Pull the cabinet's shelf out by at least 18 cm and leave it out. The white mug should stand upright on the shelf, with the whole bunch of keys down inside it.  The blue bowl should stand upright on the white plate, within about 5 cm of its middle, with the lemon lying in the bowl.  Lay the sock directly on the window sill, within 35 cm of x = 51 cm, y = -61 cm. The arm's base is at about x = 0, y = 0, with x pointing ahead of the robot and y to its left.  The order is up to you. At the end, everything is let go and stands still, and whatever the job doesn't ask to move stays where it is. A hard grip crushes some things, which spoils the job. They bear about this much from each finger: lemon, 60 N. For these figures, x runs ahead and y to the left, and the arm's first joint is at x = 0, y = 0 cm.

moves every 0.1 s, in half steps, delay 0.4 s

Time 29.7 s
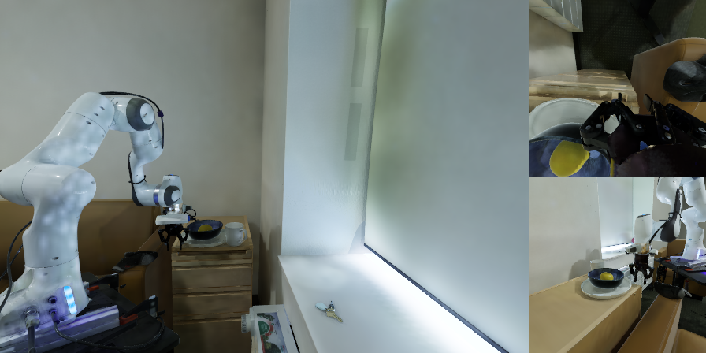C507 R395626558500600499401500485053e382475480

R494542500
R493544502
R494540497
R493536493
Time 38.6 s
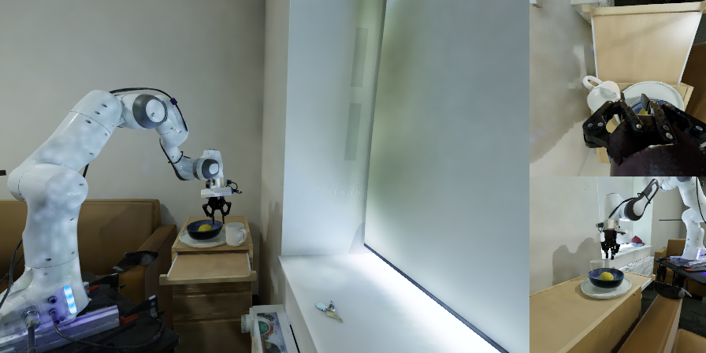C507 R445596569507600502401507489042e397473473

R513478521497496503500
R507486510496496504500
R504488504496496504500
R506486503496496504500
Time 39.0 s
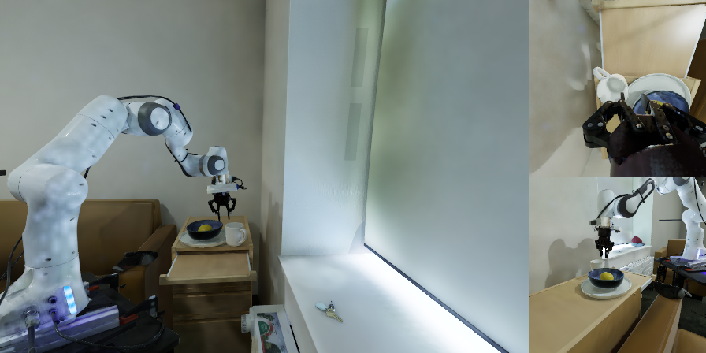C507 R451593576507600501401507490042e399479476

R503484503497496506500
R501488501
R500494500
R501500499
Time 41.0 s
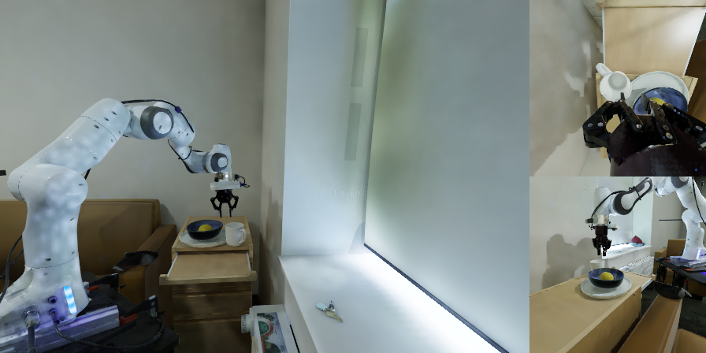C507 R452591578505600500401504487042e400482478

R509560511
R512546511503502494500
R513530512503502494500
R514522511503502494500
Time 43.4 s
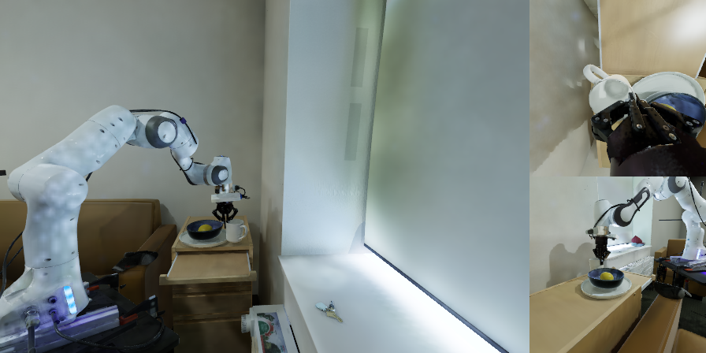C507 R453605580504600502401504487006e402489481

R497490492
R498498493
R501502496
R504504498
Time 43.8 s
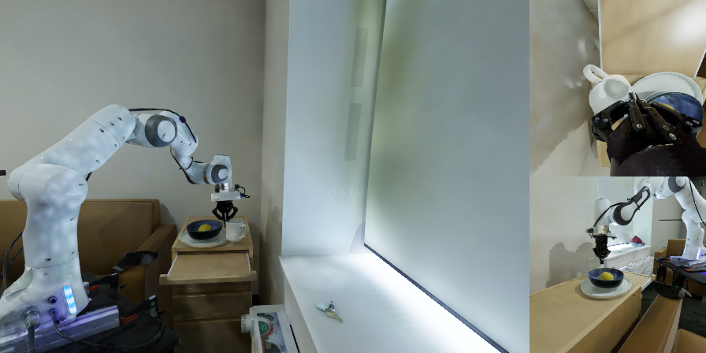C507 R452603579504600501401504487006e402488480

R504504501
R506502503
R504502504
R504502504
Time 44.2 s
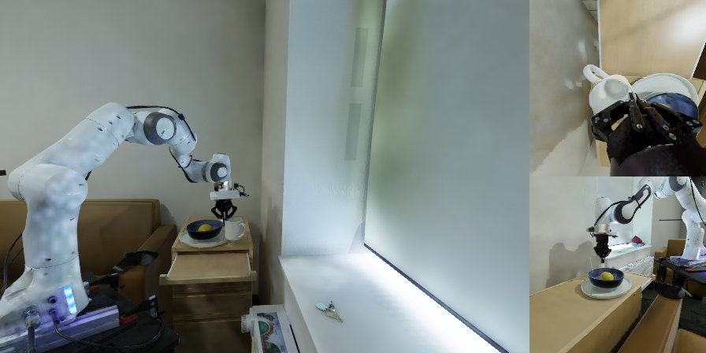C507 R451602578504600501401504487006e401486480

R503502506
R503502506
R503502506
R498502476
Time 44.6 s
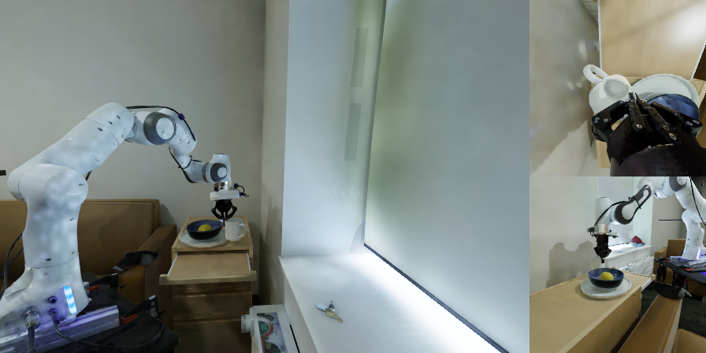C507 R452602578505600500401505487006e401486480

R490502447
R485500417
R485496425
R481490416
R478488407
R473488397
R478490416
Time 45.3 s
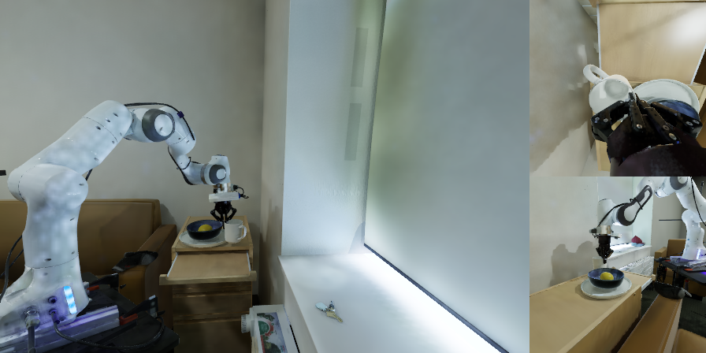C507 R452604572506600500401505488006e400483478

R476492411
R476496409
R475500402
R480498423
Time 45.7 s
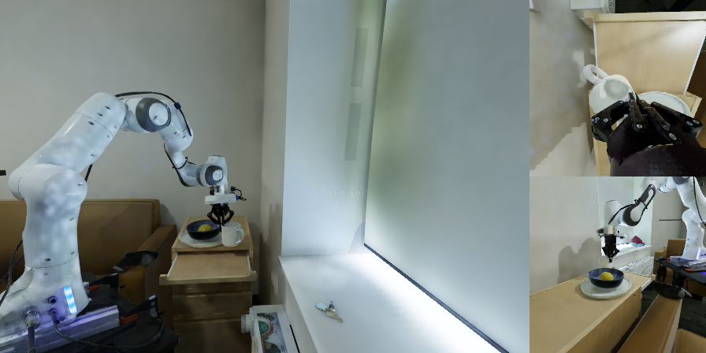C507 R450604561506600499401505489006e399475473

R484522438
R487546455
R488568464503494500494
R491568475
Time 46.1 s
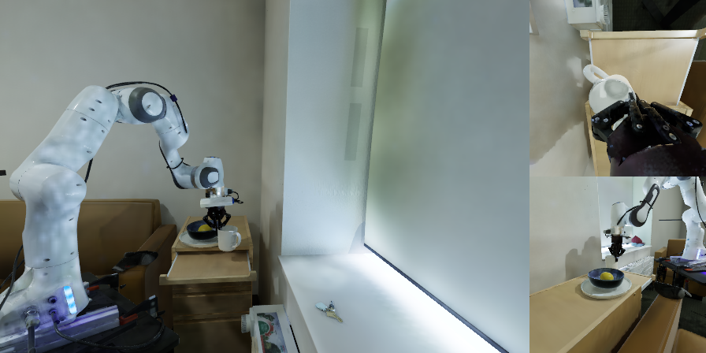C507 R447605550505600499401505489006e398469468

R497560489
R501546501
R503536508
R505528510
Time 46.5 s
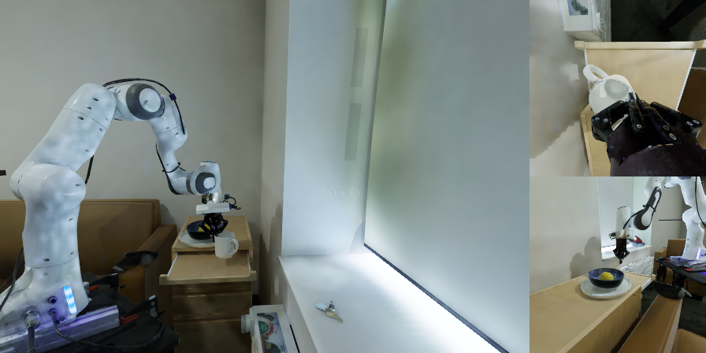C507 R445610542505600499401505489006e398468466

R506524511
R505516510504498498528
R505510510504498498528
R503504508503498500526
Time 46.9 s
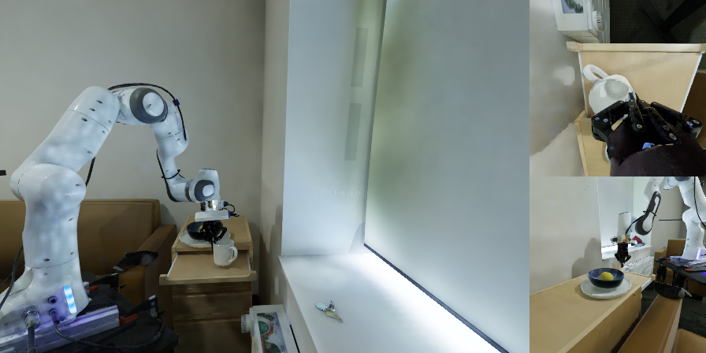C507 R444617540505600499401505488006e399470468

R499504504503498500517
R499482504501498501509
R497460503
R479436502501490501500
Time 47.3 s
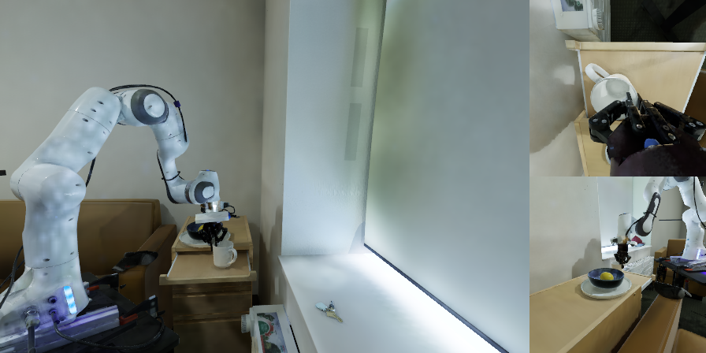C507 R445618540506600500401506488020e400471468

R458422498499480501500
R425440492496464504500
R401462486494452506500
R389486483494446506508
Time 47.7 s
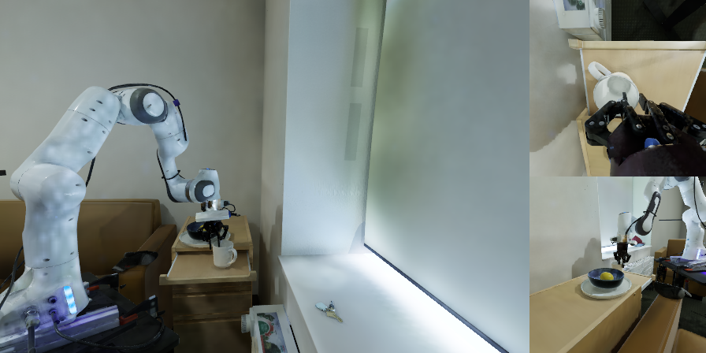C507 R445616541506600501401506488033e399471468

R386500480494444506508
R389504483494442506519
R394502487496442504513
R395500491497440503522
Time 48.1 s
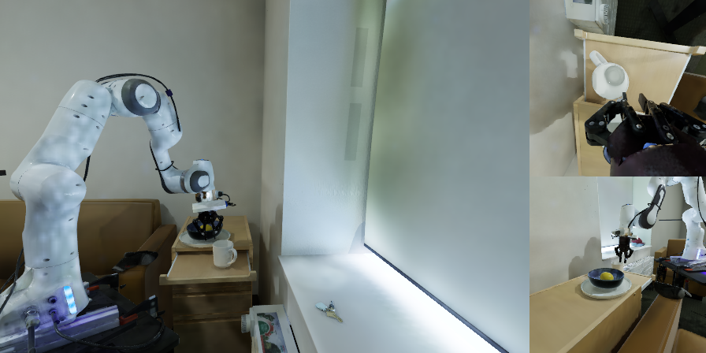C507 R438606544507600502404507473035e395464463

R397498493499440504514
R398498494500440503524
R398498494500442503517
R399500496500442503518
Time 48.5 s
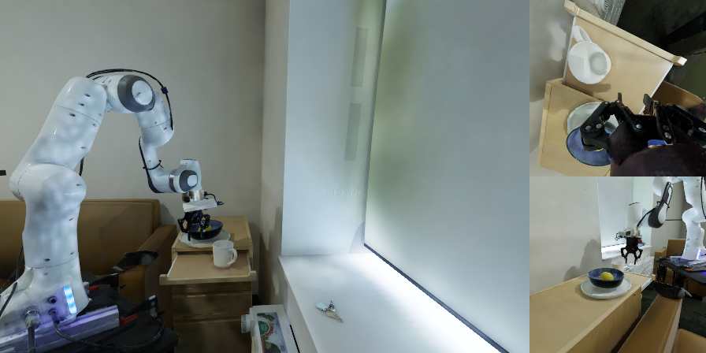C507 R422606542504600500414504449054e391461462

R398500497500442503510
R398500497502440504508
R400498498502440504500
R400498498502440504500
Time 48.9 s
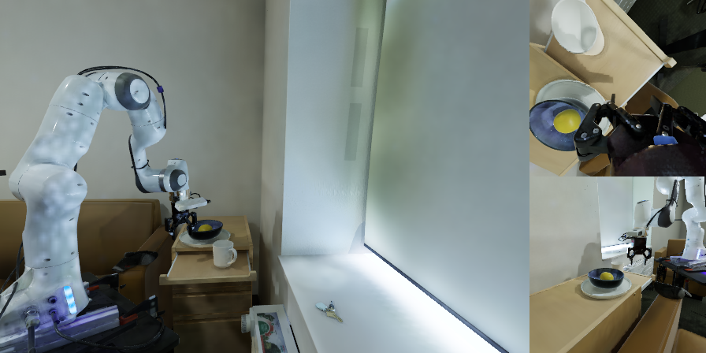C507 R407606542503600500432502427079e388460461

R400498498502442504500
R404498500502444504500
R412498499500448503500
R428498498500456503500
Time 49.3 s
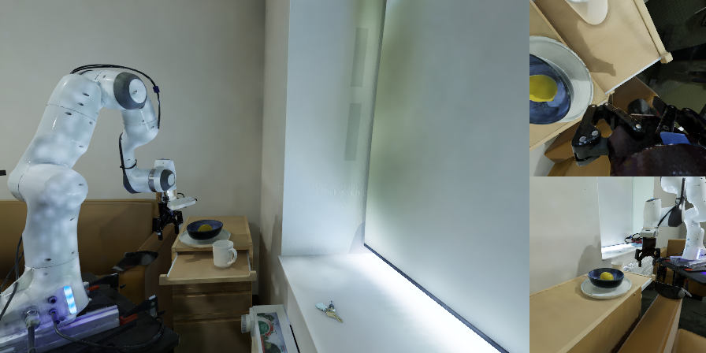C507 R394606543502600499452501412088e385459461

R428480498500470503500
R422460498500482503500
R440462496500490503500
R462470491499494501500
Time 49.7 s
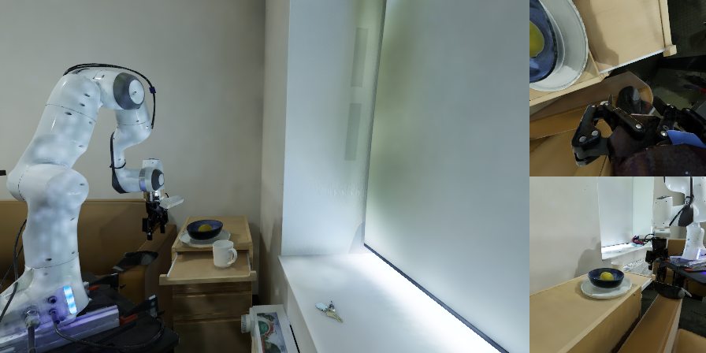C507 R380606543501600499476500403088e383458462

R481482488
R491492486
R493498487
R491498489
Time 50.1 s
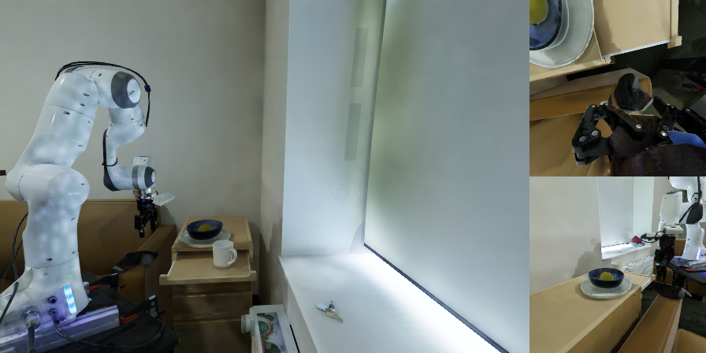C507 R369603544501600501488501401088e380457461

R493498490
R494496494
R497496497
hold
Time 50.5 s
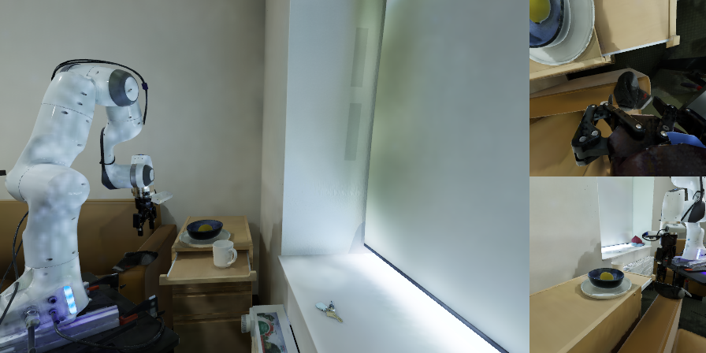C507 R369602544501600501489501401088e379456459

hold
hold
hold
hold
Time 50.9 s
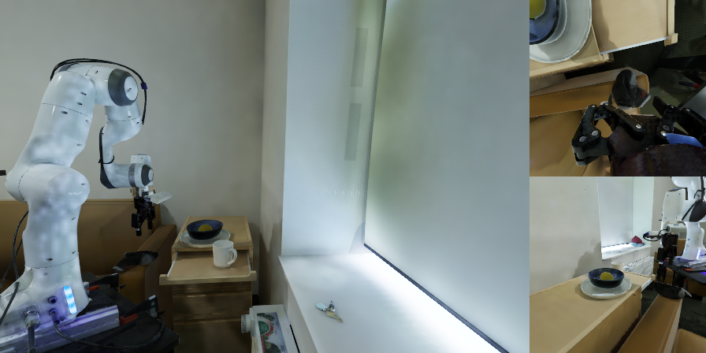C507 R367601543500600500489500401088e378456459

hold
hold
R496530504500492500500
R493560507500484500500
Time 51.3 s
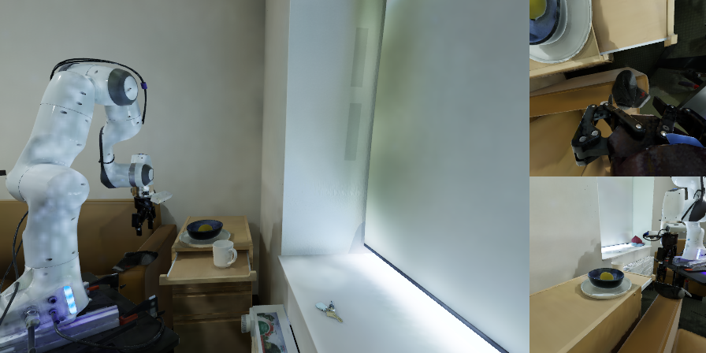C507 R368601543500600500489500401088e378456459

R490578510500480500500
R488600516501482501500
R488614522503486503500
R489610529504490501500
R491614530504496501500
R491616530
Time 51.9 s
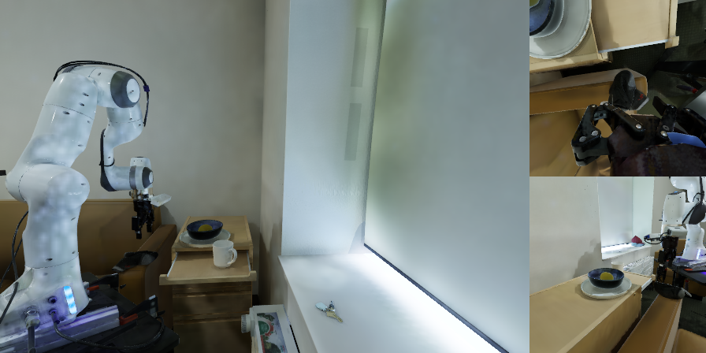C507 R367606541501600498495498400088e380458462

R492608528
R494592527
R495576526
R496558527
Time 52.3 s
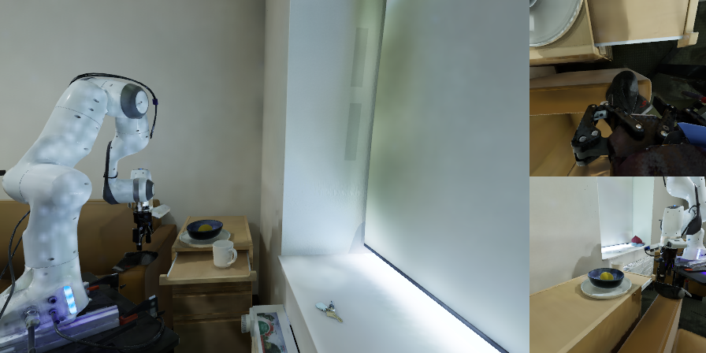C507 R367619540500600498501498400088e382464470

R498544526
R496534521504500498460
R498528517504500498460
R496524513504500498460
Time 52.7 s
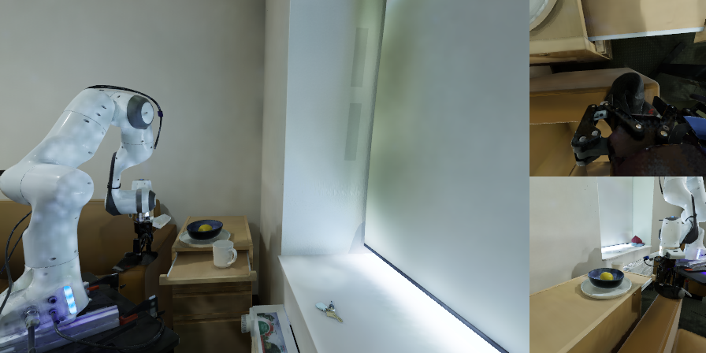C507 R366629541500600497501497400088e383471477

R495524509504500498460
R494524506504500498460
R494524500501502499460
R494526497501502499460
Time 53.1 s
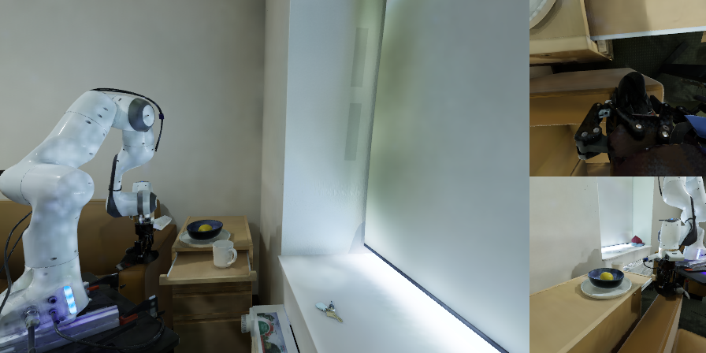C507 R366631543500600498501498400071e383473479

R494524494501502499460
R494504494501500499460
R494484494
R498444493
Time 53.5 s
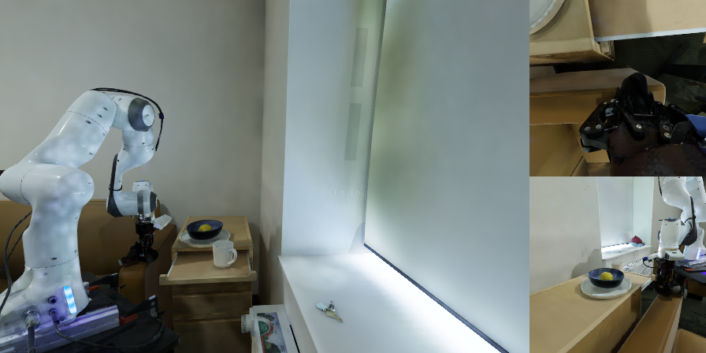C507 R367630544500600499501499400057e383473478

R504408487
R519382477499502499460
R537364472499500499460
R550360465500500497460
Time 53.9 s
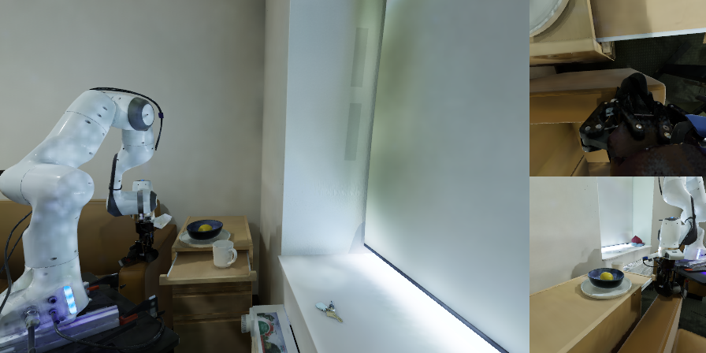C507 R366629545500600500501500400055e383472477

R556362459
R558368456
R558370456
R542408465
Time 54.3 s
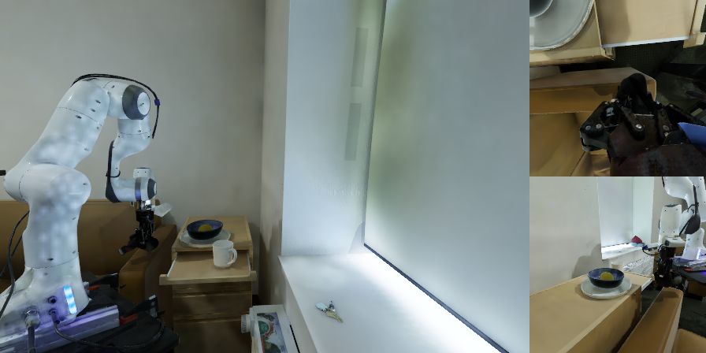C507 R368613544499600500500500400054e383463467

R523444475
R507476484
R498496490
hold
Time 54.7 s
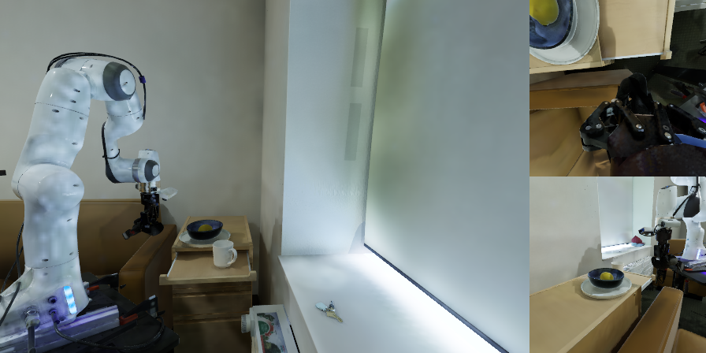C507 R376594540499600500500500400054e379452453

hold
R503498506
R502498507
R502498507
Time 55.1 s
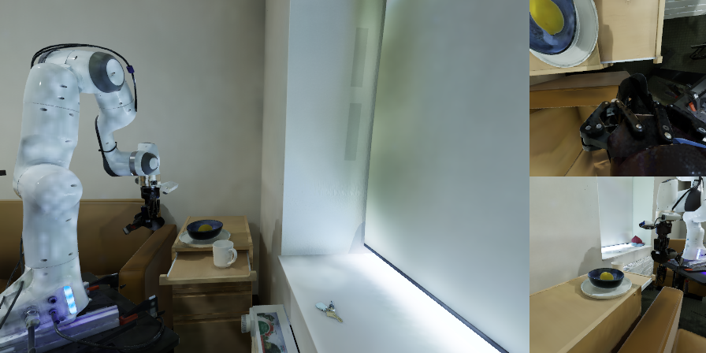C507 R378589537500600500501500400054e375449446

R499498507
R499498507
R499498507
R499498507
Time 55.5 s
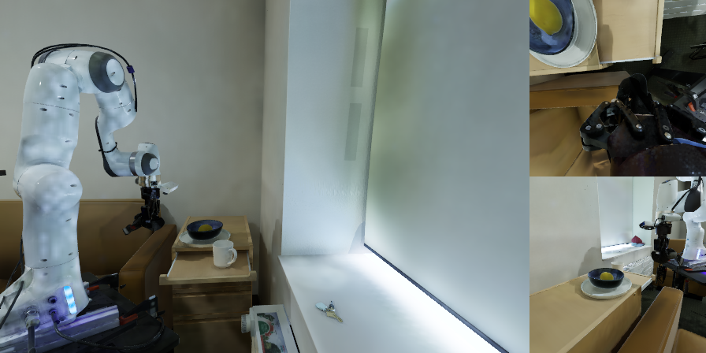C507 R378590537500600500501500400053e375449446

R500498506
R499500504
hold
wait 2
R531500508499512501490e511504505
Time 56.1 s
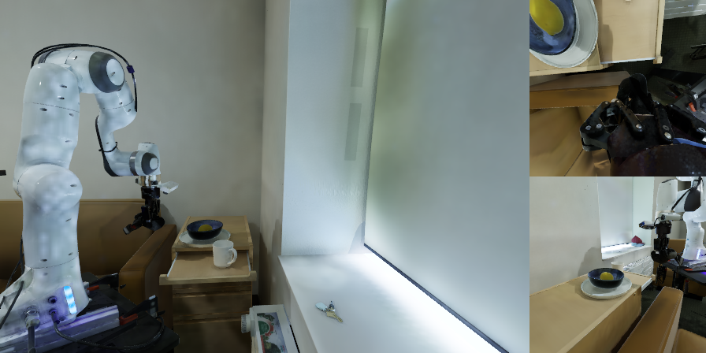C507 R379589537500600500501500400053e375449446

R619496519502546504490e541512512
R755494519502594507490e584524516
R734500512499584507490e580524518
R837510473497616511490e617540520
R733520473496586510490e591536520
R834524409495622511490e620548507
R739522426495590509490e594540506
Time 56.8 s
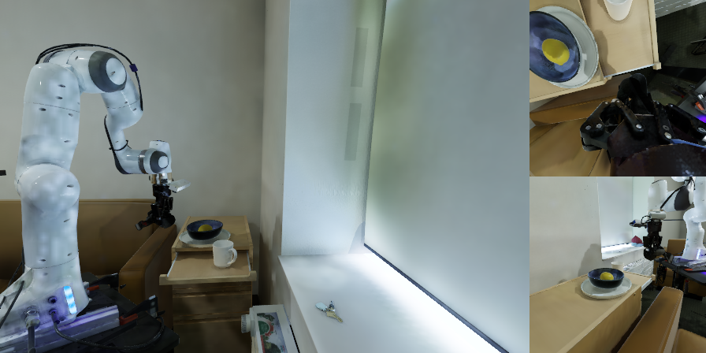C507 R390587539500600502484502401053e377449446

R835524336495626509490e620554484
R737524372493594507490e590544489
R801524276493620507490e611556467
R704524335494588506490e581544478
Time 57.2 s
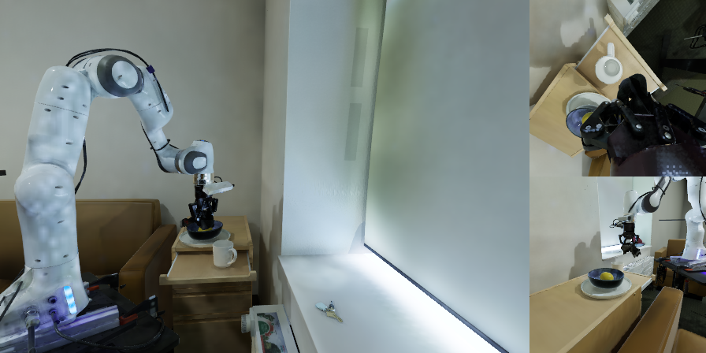C507 R442586531499600504432502426053e392453446

R733522260493606504490e592552461
R651522332493574504490e566542474
R652520297493580504490e568546466
R616518329493566504490e557540472
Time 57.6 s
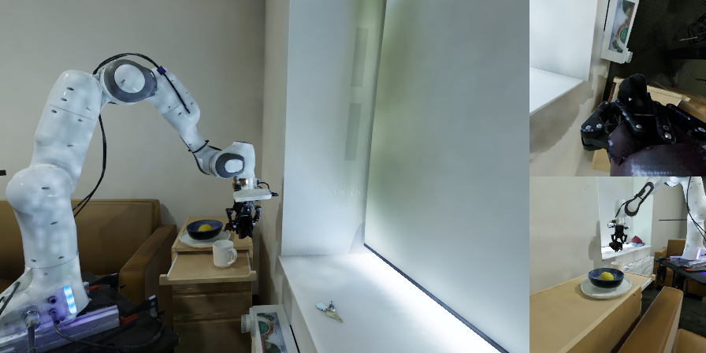C507 R486587505500600504404501472052e406459441

R576516385493548504490e542532482
R539516441494528506490
R511516488497514506490
R499514507497508506490
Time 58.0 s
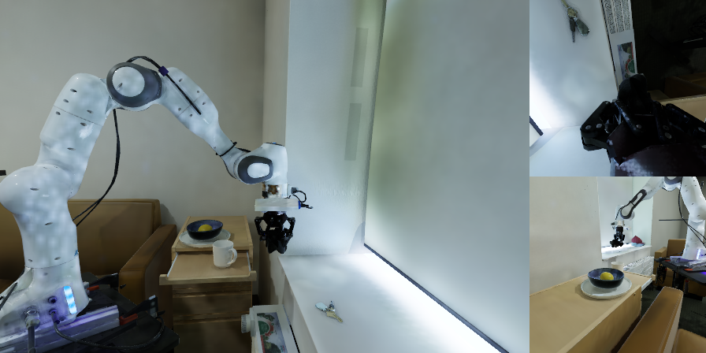C507 R513588474502600502401501513052e415463435

R497512506497506506490
R497512500496504504490
R500512497
R501510496
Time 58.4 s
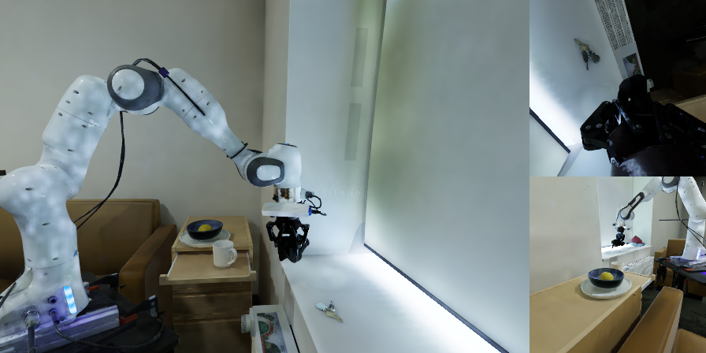C507 R520589462502600501404501527052e418466432

R503506494
R503502494
R503498494
R500496494
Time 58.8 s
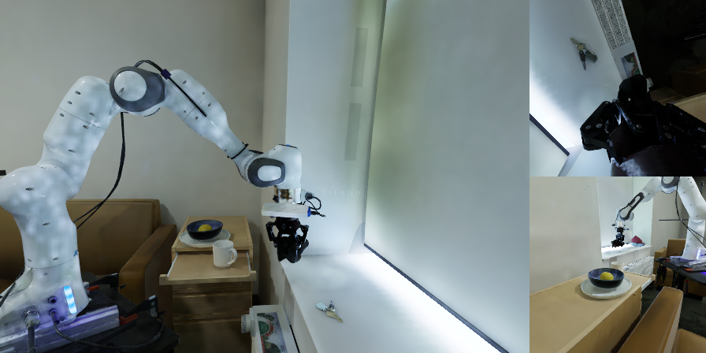C507 R519590463500600501404500529052e419466433

R498496496
R497498497
hold
hold
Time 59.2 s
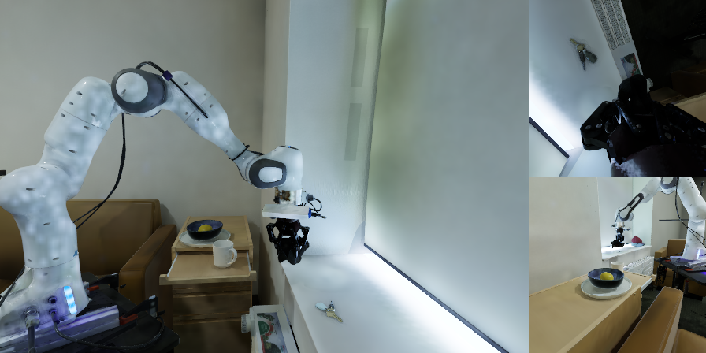C507 R520591463500600500404500529052e420467433

hold
hold
hold
hold
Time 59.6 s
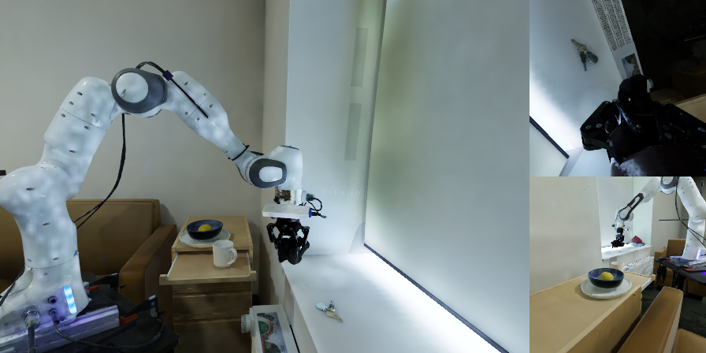C507 R520591463500600500404500529052e420467433

hold
hold
hold
hold
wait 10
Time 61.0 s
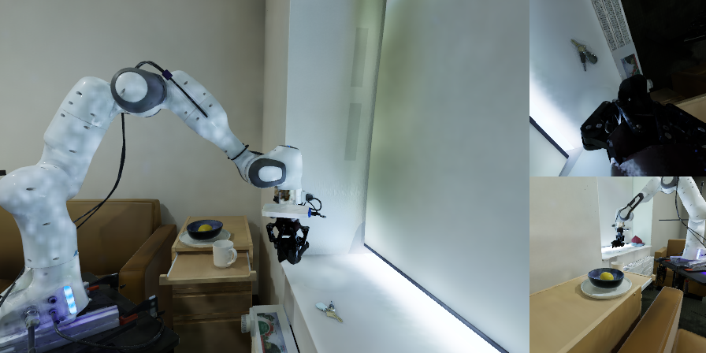C507 R520590463500600500404500529051e420467433

hold
hold
hold
hold
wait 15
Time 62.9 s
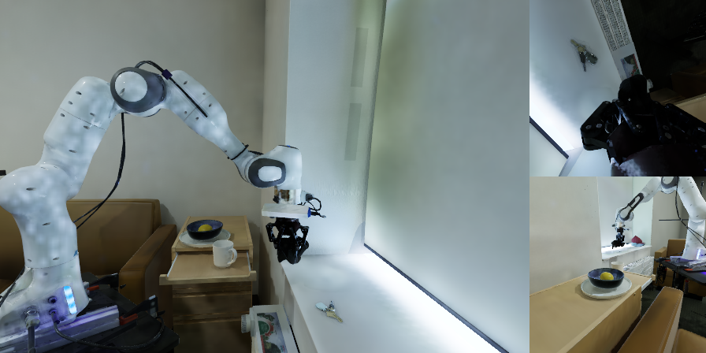C507 R519590463500600499404500529051e419467433

hold
hold
hold
hold
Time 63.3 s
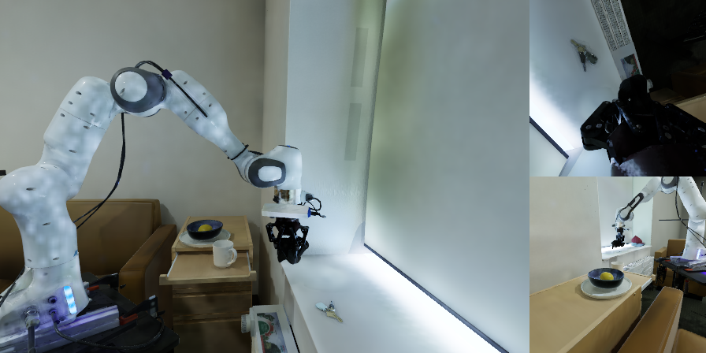C507 R519590463500600499404500529051e419467433

hold
hold
hold
R528510508
